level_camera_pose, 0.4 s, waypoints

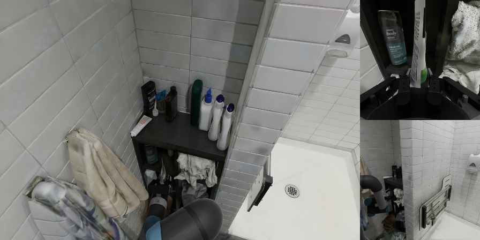R -81 1025 529, 8 34 94, 100 0 -9, 34. Camera 924, 0 74 67, 100 0 0
R480756382508534594600500491034

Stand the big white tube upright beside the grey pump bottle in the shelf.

R478757400508534594600500491000
